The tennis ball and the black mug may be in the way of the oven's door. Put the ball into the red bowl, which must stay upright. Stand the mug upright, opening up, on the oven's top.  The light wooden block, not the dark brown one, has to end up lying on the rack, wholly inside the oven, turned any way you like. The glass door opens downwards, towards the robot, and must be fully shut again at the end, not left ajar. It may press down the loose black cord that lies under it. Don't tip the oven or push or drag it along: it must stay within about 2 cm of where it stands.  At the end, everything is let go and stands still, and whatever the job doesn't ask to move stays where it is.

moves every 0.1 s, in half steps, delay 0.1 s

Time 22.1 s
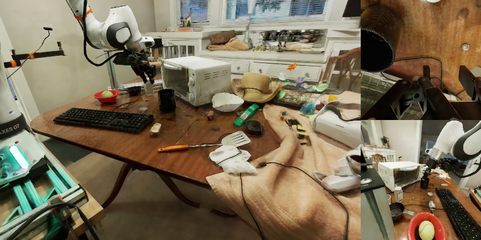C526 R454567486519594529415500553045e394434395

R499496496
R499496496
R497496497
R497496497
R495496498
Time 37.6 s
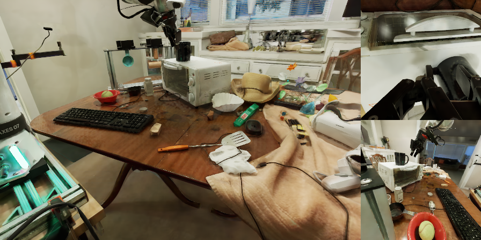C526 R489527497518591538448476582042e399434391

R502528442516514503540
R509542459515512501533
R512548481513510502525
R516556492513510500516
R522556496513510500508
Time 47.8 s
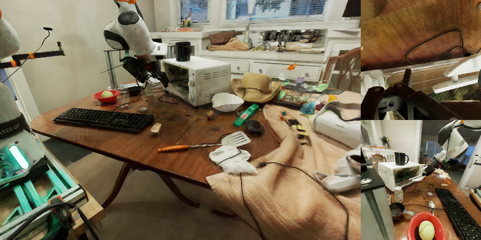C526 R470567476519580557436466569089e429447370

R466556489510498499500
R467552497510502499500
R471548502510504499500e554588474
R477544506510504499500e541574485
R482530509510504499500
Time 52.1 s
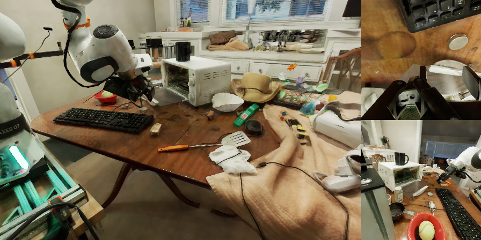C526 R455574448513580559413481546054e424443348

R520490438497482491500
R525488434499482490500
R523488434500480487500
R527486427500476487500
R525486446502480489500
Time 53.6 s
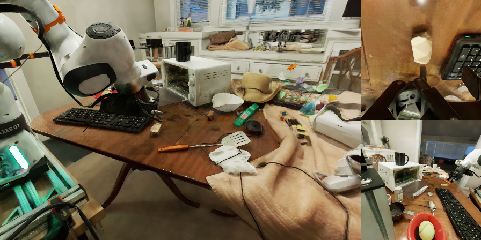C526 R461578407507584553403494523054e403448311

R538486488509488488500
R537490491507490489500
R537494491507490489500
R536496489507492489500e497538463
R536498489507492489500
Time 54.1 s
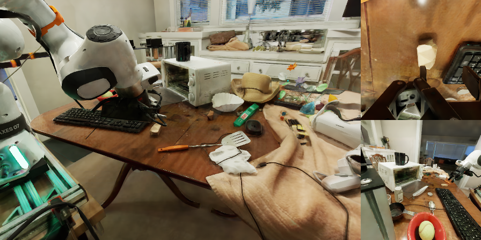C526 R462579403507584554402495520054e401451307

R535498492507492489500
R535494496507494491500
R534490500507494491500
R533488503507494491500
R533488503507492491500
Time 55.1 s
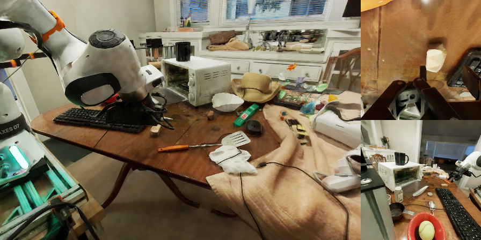C526 R466580401508583555401499516054e402455303

R503494503
R498496501
R497498497
R496500495
R496500495
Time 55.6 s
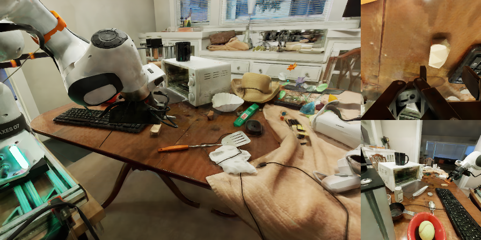C526 R467579402509582557401500515054e402456302

R496502495
R495502498
R496502499
R496502499
R496502499
hold
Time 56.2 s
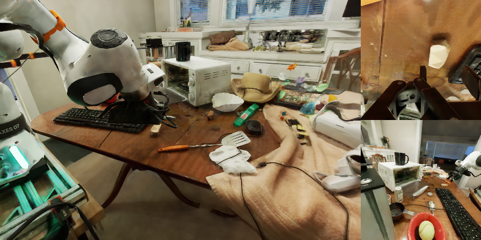C526 R467579402509582557401500515054e401456302

hold
hold
hold
hold
hold
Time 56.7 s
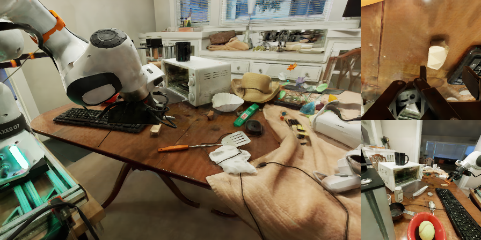C526 R467579402508582556401500515054e401456302

hold
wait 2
R502522506503498501500
R502546506502494499500
R504560518502492499500
R509562526502492499500
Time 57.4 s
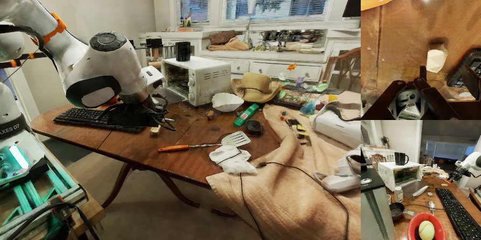C526 R466582401508582556401499515054e403456303

R514556533501494497500
R513544531501494497500
R511538526
R509534520
R508532516
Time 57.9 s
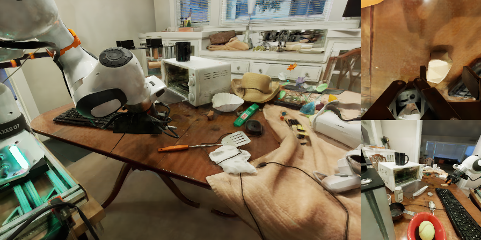C526 R467589406507582556401500513054e414458308

R506532517
R505530519
R503530520
R503530520
R502526516
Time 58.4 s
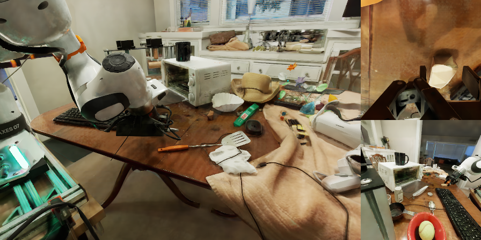C526 R468592407508582556401501512054e419459311

R501522515
R500518513
R500516511
R497516510501500504460
R497516510501500504460
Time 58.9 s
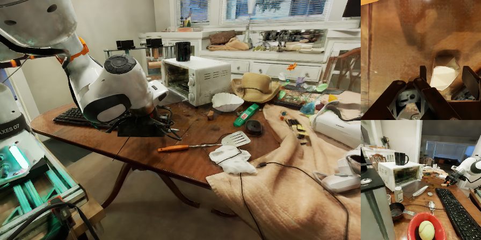C526 R468593408508582556401501512052e421460313

R498514511501500504460
R499510509503500503460
R499506504503500501465
R498506501501498502465
R497506499501498502465
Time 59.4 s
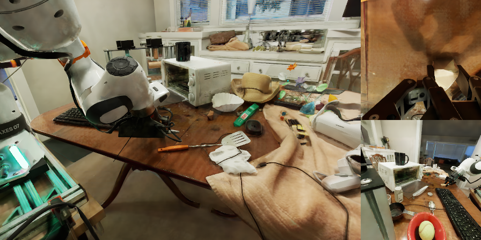C526 R468594409507582557401500513035e422461313

R497506499
R497506497
R495506498
R495506498
R494506496
R494506496
R494506496
R494506496
R494506496
R494506496
R494506496
R494506496
R494472496
R494436496
R496392501499502503490
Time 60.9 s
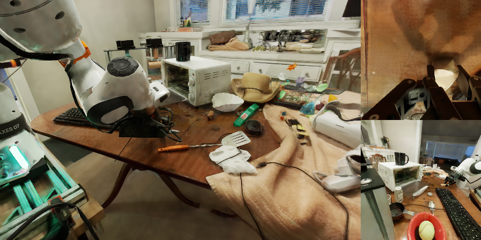C526 R469593410507582557401500512035e421461312

R493358505
R483368536498514501490
R476390568498524501490
R470440587495528504490
R472474595492528503490
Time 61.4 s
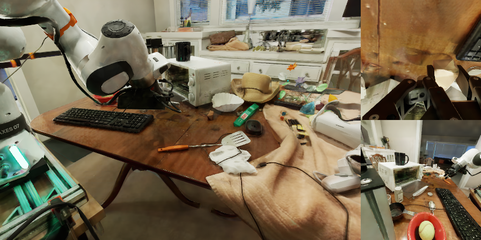C526 R471571418512578561402499519035e410454310

R483498589487528500490
R493504558486524497490
R503506550485524495490
R509504548487528494490
R510504556489532493490
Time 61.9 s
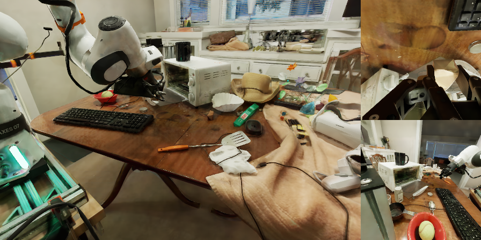C526 R467569437517578560406496533035e418443336

R509500543491524493490
R510494552491524493490
R516490556493528492490
R517492566494532494490
R513490553494524494490
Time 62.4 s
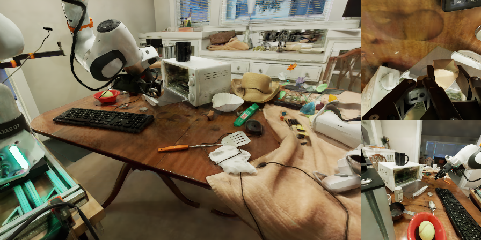C526 R467570451526579555412496547035e420439360

R510488558495524493490
R513488559496528495490
R515492565496532495490
R509490554497522497490
R508490559498520494490
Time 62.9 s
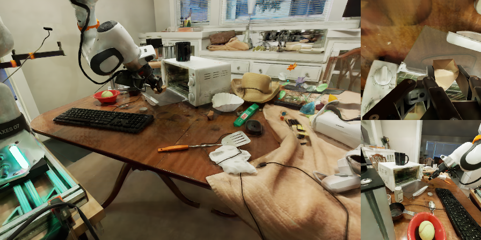C526 R467570466535579550420497560035e416439380

R517494558498520494490
R523500564498524494490e461518593
R517504553496518495490e468518577
R524512560498516494490
R534516560501514496490
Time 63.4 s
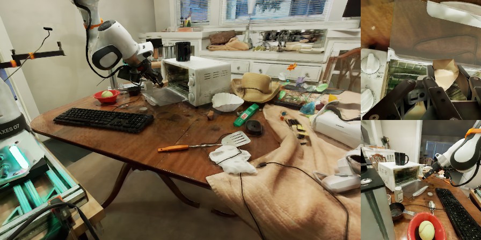C526 R468567480543577547428498570035e410441395

R550522567502514493490
R545524548500512494490e501542561
R553528547501508491490e508548559
R559528547500506489490
R570526553505506490490
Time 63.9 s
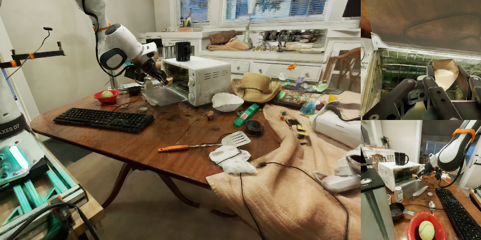C526 R474568492549574546432498574035e409447405

R558522543506504492490
R564524543506504492490
R569526545506502492490
R563524539504502492490e515552537
R566524542504502492490e512554538
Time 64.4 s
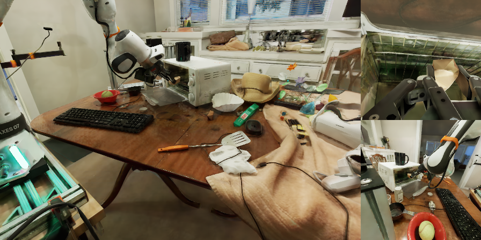C526 R485570501553569549434499575035e412456412

R564526541502502495490
R552526539
R548524534502500499490
R544522529
R540524522
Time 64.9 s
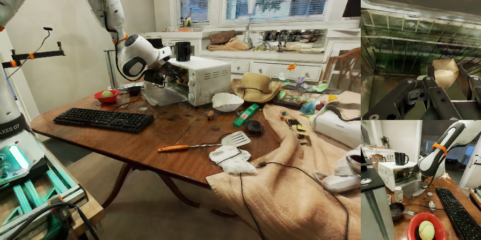C526 R495571509557565550434500575035e414463417

R536524517501502502490
R528522513
R520522508e497520514
R517526505e497518514
R513528502
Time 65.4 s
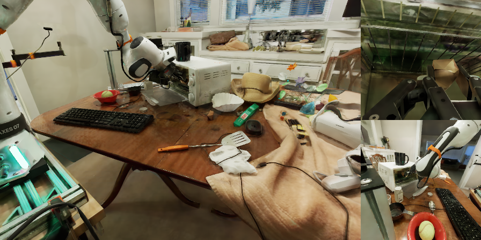C526 R500572513558563551434500575035e415468419

R513530500
R513532500
R512528498
R509524495
R506520494
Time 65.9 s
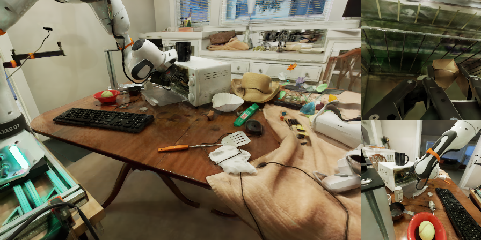C526 R501574514558563551434500575035e415470421

R506518492
R505518490498500505525
R505518490498500505525
R505516490497500503525
R504512492499500503517
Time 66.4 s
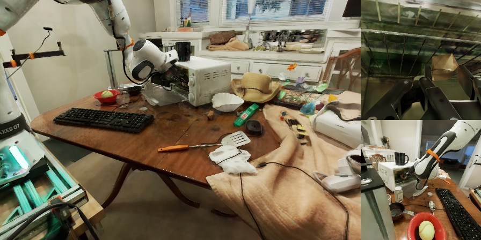C526 R502576514557564551434500575046e415471421

R502506495499500503509
hold
hold
hold
hold
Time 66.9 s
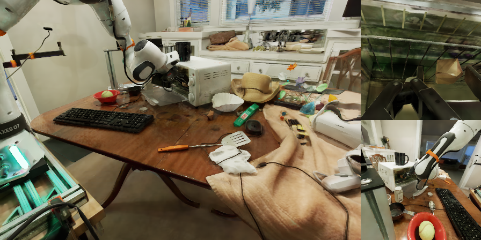C526 R502577513557565550434500575060e415471421

hold
hold
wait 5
R477480478498500501500
R456462461494500502500
R436454440493502505500
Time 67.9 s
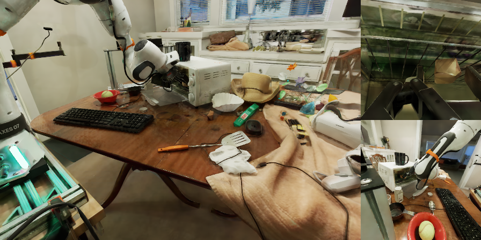C526 R502576514556565551434499575060e415470420

R423448421490502508500
R414450410488504508500
R430464423489502506500
R426476418488502508500
R425488414486502509500
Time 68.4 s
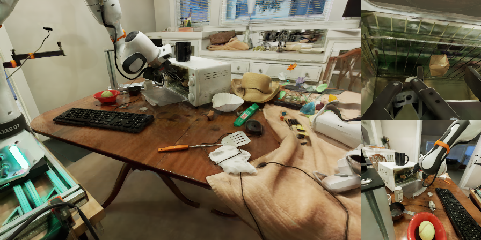C526 R492569506554569549434499575060e410458416

R419494404485502512500
R434492422488502508500
R432492418488502508500
R431494414489504510500e447440466
R425496404487504511500e442438461
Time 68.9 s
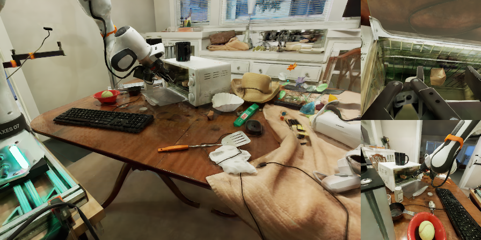C526 R482569495550574545434500575060e406450411

R437494420491504510500
R441496417493508509460
R445500411493512509460
R445506399493514509460
R456504418494514508460
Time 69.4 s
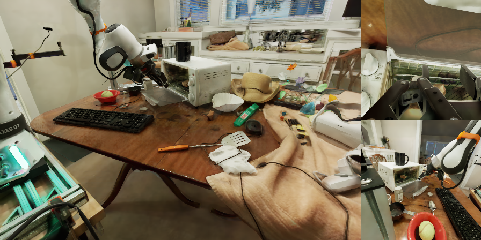C526 R472571483547579540435501576043e401444406

R457504416496516508462
R457506411496518508471
R454512402496520506480
R463504420497516503489
R464514424497516503500
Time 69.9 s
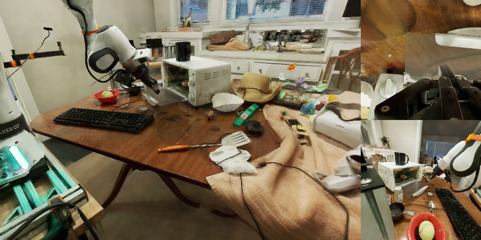C526 R466576469545583533440500580001e398440403

R467526425499518503500
R467538420499520503500
R480554437498516501500e511522526
R496562459500512500500e522536539
R507564478501508497500
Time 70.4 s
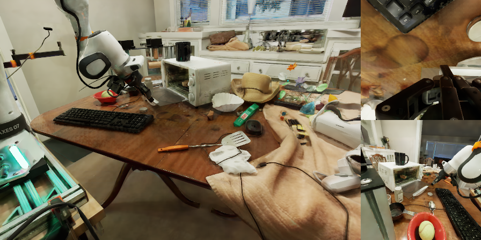C526 R459582459543586528446500584000e399441403

R514556486501506496500
R520544497500504494500
R528530507502504495500
R534520513504504494500
R533510509504504494500e502522525
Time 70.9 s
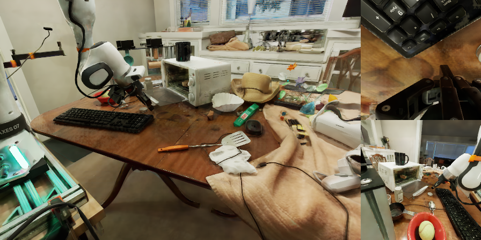C526 R459592457543586527447500585000e403446409

R532506507502504495500e499518522
R532504506502504493500
R527504510501504496500
R526506512501504496500
R523506511
